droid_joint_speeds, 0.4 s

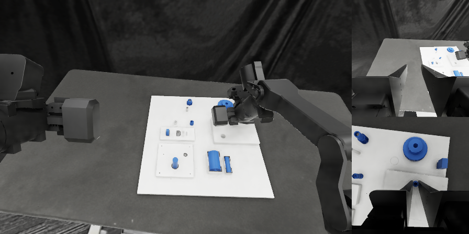R joints 10 139 119 -48 0 0, 554 -148 37, 38 7 -92, 18 -98 0, 9. L joints 0 69 73 -44 0 -1, 351 249 283, 77 0 -63, 1 -100 1, 30. Camera 143 35 547, 62 3 -78, 8 -100 2

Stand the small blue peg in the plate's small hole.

[0.00, -0.02, 0.08, -0.10, 0.02, 0.00, 0.97, 0.00, 0.00, 0.00, 0.00, 0.00, 0.00, 0.65]
